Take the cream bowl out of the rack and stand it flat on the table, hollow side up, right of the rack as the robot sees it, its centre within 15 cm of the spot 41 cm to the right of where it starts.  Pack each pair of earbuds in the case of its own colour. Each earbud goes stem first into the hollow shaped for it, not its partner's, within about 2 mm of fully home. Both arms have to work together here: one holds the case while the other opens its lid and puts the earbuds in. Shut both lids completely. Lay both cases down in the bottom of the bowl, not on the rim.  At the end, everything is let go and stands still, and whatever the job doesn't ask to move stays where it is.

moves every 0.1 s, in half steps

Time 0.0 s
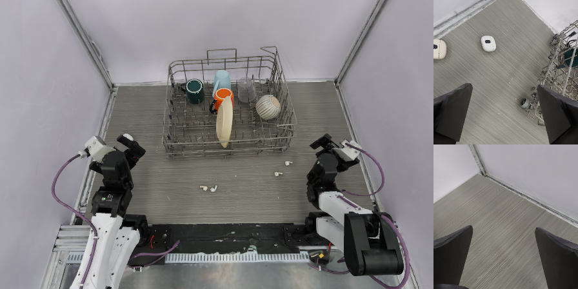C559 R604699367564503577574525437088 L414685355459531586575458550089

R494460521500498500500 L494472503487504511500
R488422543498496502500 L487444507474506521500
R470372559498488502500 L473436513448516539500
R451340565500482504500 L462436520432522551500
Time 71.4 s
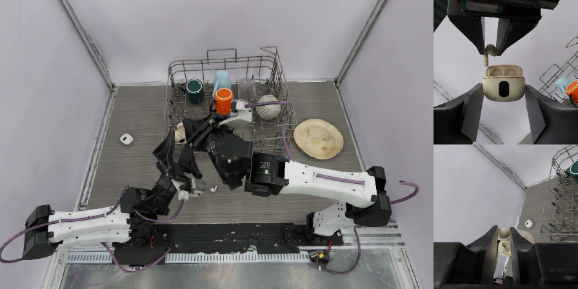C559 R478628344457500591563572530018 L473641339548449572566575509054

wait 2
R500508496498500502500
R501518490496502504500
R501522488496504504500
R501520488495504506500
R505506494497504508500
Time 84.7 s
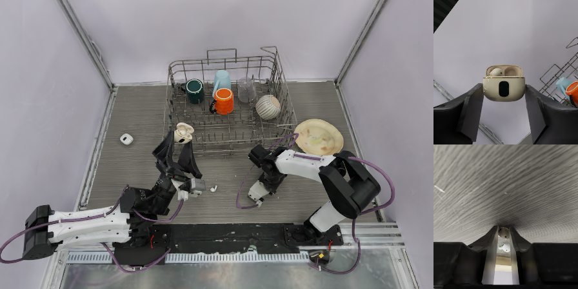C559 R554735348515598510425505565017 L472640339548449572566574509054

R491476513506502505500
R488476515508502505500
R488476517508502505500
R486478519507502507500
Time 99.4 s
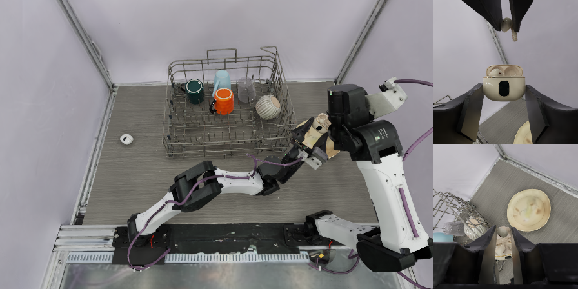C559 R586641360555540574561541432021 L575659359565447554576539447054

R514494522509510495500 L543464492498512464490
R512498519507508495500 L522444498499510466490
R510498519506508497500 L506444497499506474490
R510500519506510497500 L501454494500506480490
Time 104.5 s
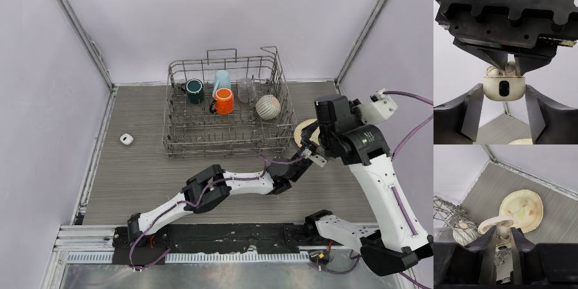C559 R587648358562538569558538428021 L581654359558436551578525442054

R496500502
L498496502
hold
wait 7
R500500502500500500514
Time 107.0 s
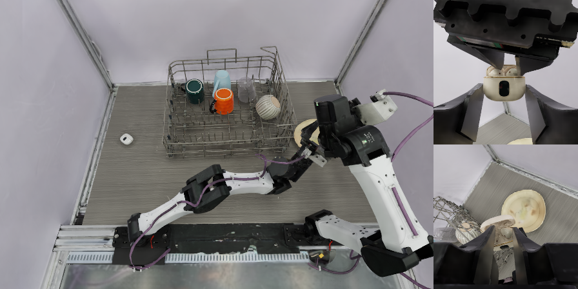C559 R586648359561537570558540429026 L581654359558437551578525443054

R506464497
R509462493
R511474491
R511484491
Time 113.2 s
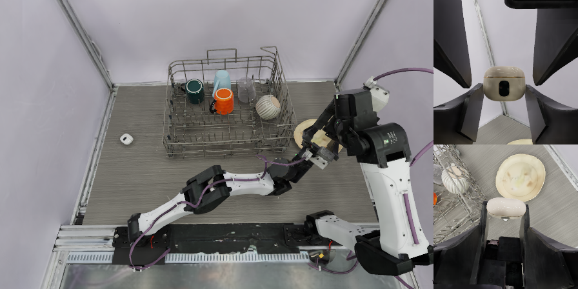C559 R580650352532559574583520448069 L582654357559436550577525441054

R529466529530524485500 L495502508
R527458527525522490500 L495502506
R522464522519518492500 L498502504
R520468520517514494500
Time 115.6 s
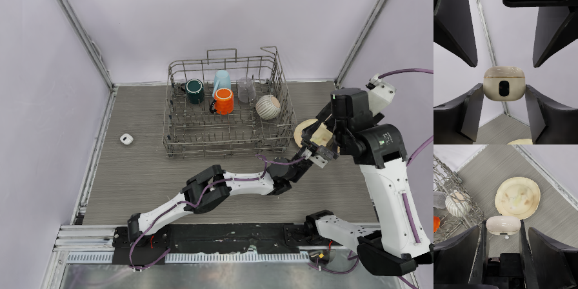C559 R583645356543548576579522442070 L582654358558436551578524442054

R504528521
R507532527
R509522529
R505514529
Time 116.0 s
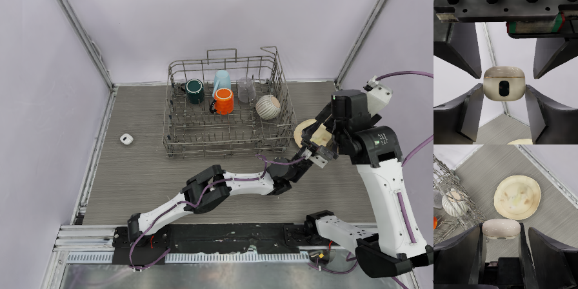C559 R584649358542550576579521442070 L582654358558436551578524442054

R502508522
R500506518
R501508514
R503510512
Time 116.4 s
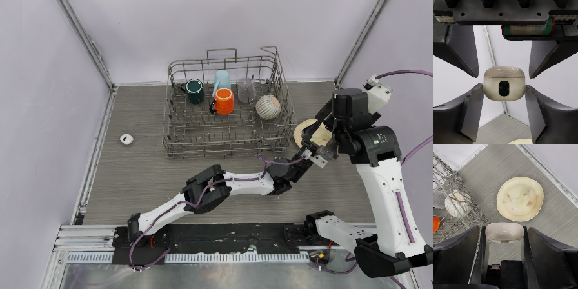C559 R584649359541549577579523444070 L582654358558436551578524442054

R503510510500500498495
R503510510500500498495
R503508508
R501502506
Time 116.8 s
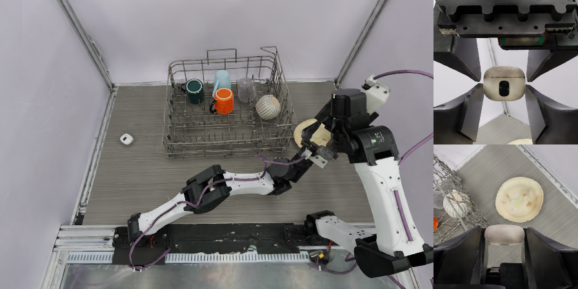C559 R584650360541549577580522443065 L582654358558436551578524442054

hold
hold
R500498498500500500485
R500500498500500500485
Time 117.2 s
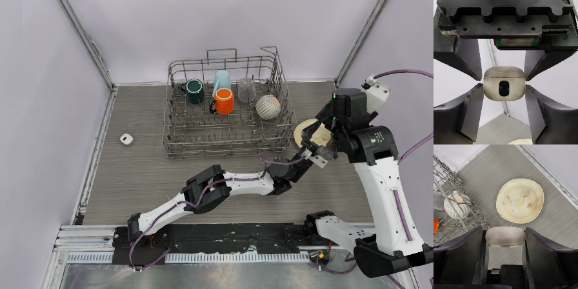C559 R584650361542548577580522444058 L582654358558436551578524442054

R500500498498500500489
hold
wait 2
R498500498500500500489
hold
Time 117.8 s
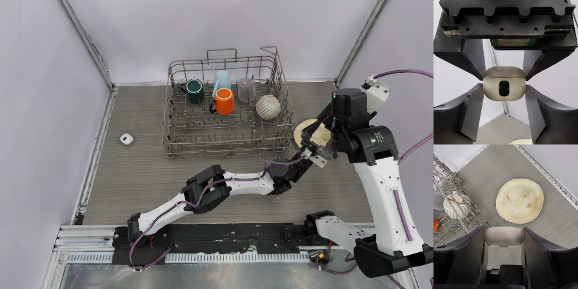C559 R584650361542548577580522444054 L582654358558436551578524442054

hold
hold
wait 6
L500500500500500502514
L500500500500500502507
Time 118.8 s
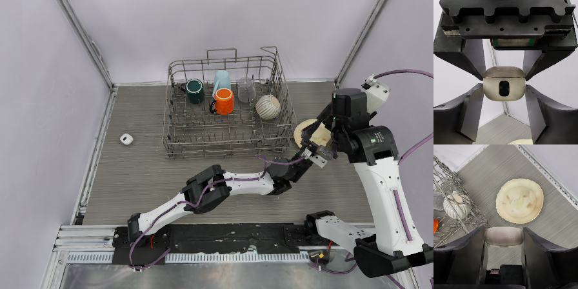C559 R584650361542548577580522444054 L582654358558436551578524442054

L500500500500500502505
hold
R500496502
R502496502
R502496502
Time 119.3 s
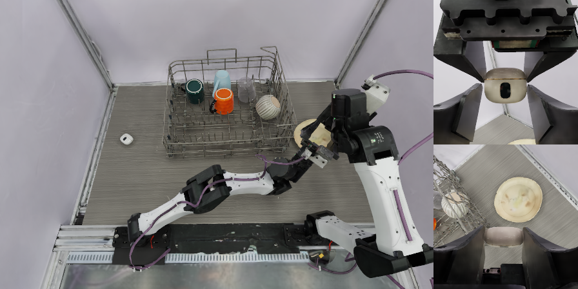C559 R585651360542549577580521443054 L582654358558436551578525442061

R502494502 L494508495500500500510
R502494502 L487514489500500500510
R504480500 L472528479498500502507
R508466499 L458534474500498500500
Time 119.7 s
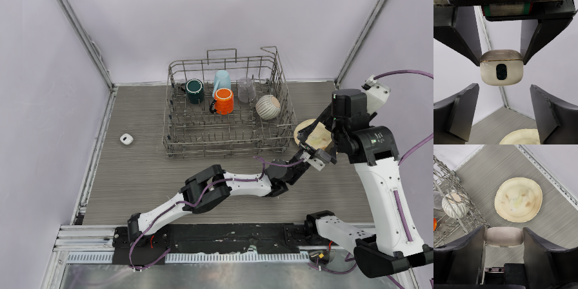C559 R585650360542548577580522443054 L580661358562441552576528441070

R527456507492496497490 L442526476498498504500
R543458514482494494490 L436512479498500504500
R562498538455480483490 L425448484496502502500
R565540557432462475490 L421380490497506494500
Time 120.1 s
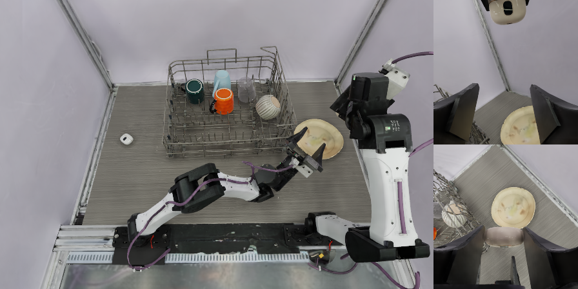C559 R592642362545549575578519440054 L573668355567449553573534441070

R555588572409442469490 L414324497495510489500
R545618577397426467490 L413304501493516489500
R529640569392414473490 L404332514490514501500
R526644561394410477490 L401376522486514515500
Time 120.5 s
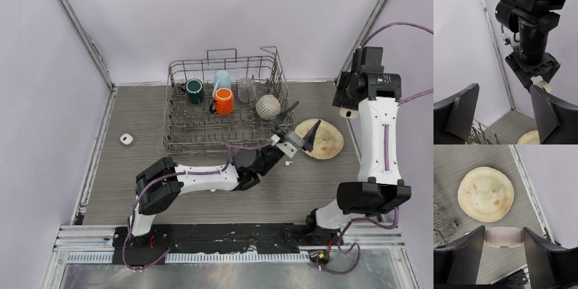C559 R602659378537576553592479465054 L554630353565442549573527437070

R521650548397408484490 L394446536485508533500
R518656542399406488490 L387492547484504543500
R511666531402406496490 L377542560483496549500
R508672525403406502490 L372570570481490548500
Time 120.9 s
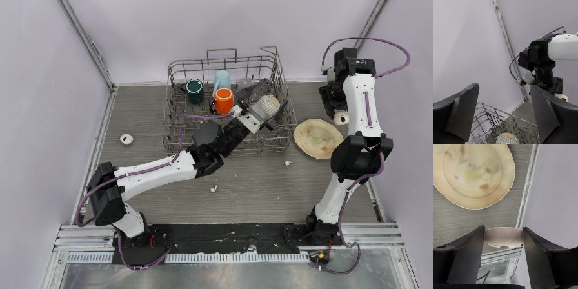C559 R605681387528592527594468511054 L533618358570450551570533437070

R501674514409410509490 L372596570479484548500
R495672510414416513490 L373606568477482546500
R492656497428430515490 L369616563476480542500
R485640492440442516490 L367618559476478540500
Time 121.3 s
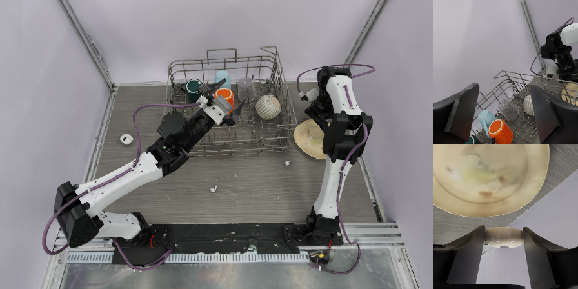C559 R608712391522597493580486558054 L505629369571471564570543443070

R481600488458458516490 L364624551474478538500
R483574488470472515490 L367626545472476535500
R485546486481482512490 L368634537471476533500
R488528483485490511490 L368638533467476533500
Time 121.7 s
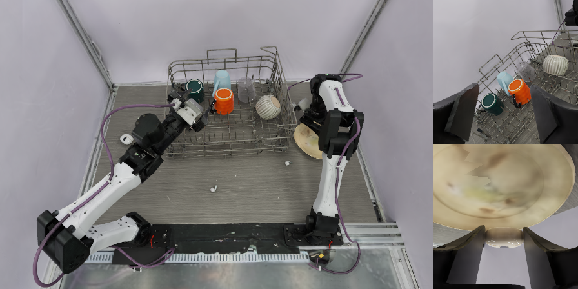C559 R607722392521597486573494569054 L483641373564486575571547448070

R488520481485492509490 L371644527461474532500
R486518477485494509490 L369644523457474532500
R486518477485496509490 L371648523449474531500
R486518475485496509490 L369652527442474532500
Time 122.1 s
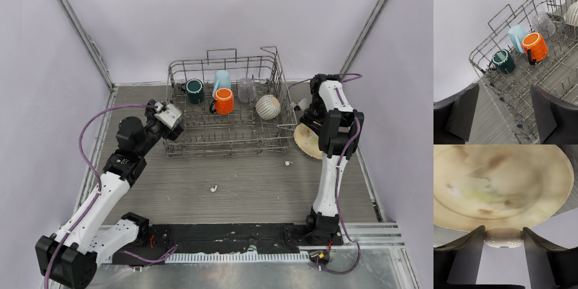C559 R607722393521597487571495570054 L460658376551508585574547451070

R486516477485496509490 L365648539432476533500
R488512479487498507490 L362642548424480533500
R492506483489498505490 L359622560423486528500
R495498487494500501490 L359604566425490525500
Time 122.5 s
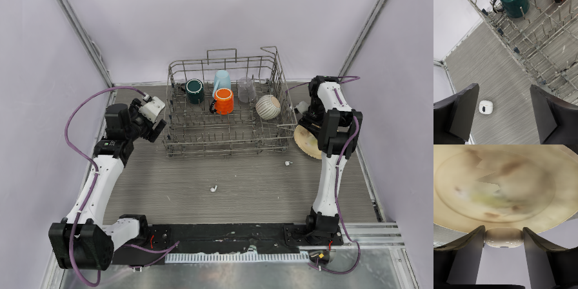C559 R605725391517597482570501571054 L434679384531548582576540448070

R499496492 L359606560428498517500
R500496496 L360602550431502511500
R502496498 L365610545435508504500
L370622537436510498500
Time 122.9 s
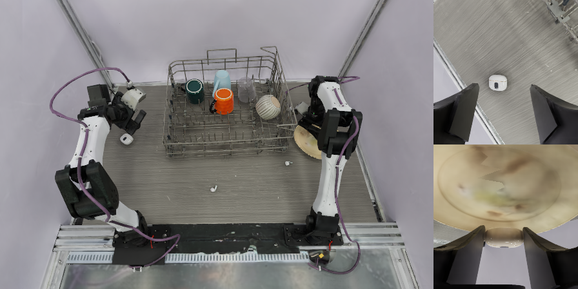C559 R605724390517597480570502571054 L412691393524572566577527442070

L391638521441512490500
L408644511445512484500
L448640501457512484500
L476632500469510485500
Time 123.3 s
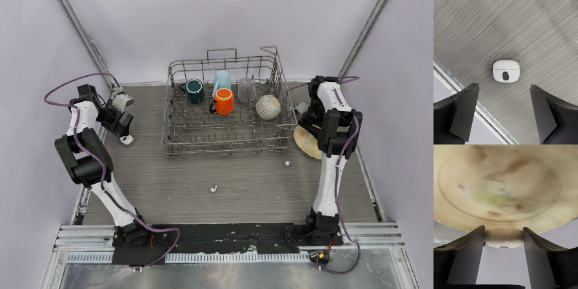C559 R605725390517597480570502571054 L395711397528586544577507437070

L502608500483510488500
L507586507491508491500
L509564507497506494500
L507552509497504494500
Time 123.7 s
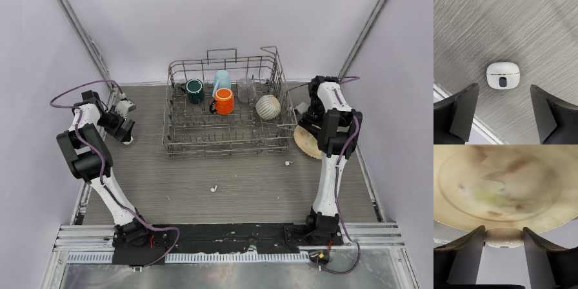C559 R605725390517597480570502571054 L394721396531587538576501435070

L506544505496504496500
L506538505497504494500
L506538503495504493500
L508538501495504493500
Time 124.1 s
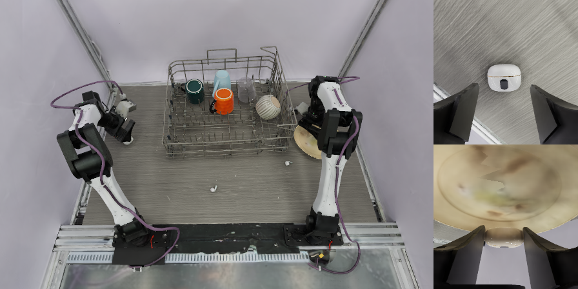C559 R605725390517596480570502571054 L394722396531587538576501435070

L506536501494502495500
L504522500
L502506502
L502498502
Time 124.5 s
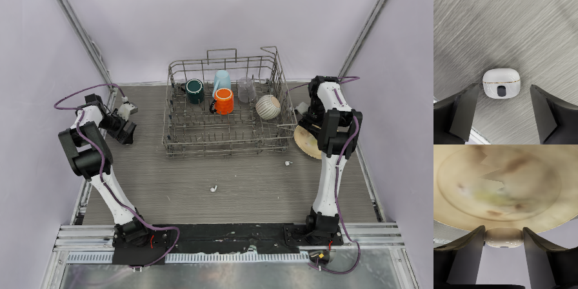C559 R605724390517596480570502571054 L394726396533587536575498434070

L502496502
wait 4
R500512500498500498490 L498508498500496500500
R498526500495500493490 L494520497500492500500
R498538502493500493490 L496532498500492500500
R498548504495500493490 L498538502500492500500
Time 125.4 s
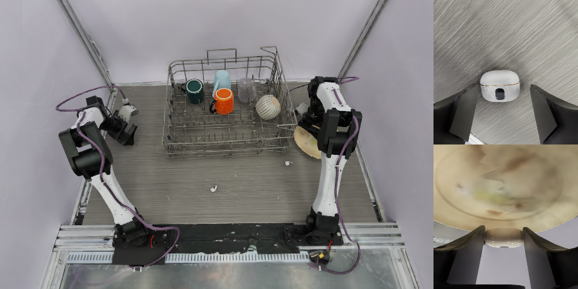C559 R606725389519596479571501571054 L395729396533587536575499434070

R496556504494500497490 L495534506500492500500
R498558502 L495532508500494500500
R498550504 L498526504498494500500
R498544504 L498520502498494500500
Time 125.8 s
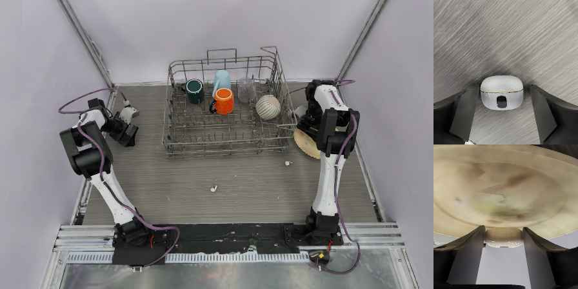C559 R605729389520596478571501571054 L394732397533587538576500435070

R498538504 L498514500496494500500
R498534502 L498512498
R498530502 L500512498496496500491
R498528502 L500512498496496500491
